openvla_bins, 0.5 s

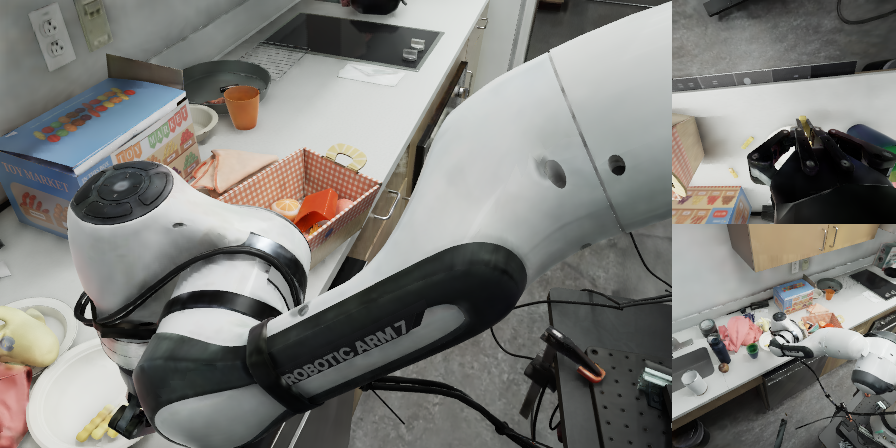R -191 217 606, -13 70 70, -45 59 -67, 11. Camera 819, 0 -76 -65

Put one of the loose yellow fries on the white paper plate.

90 108 158 127 121 130 1
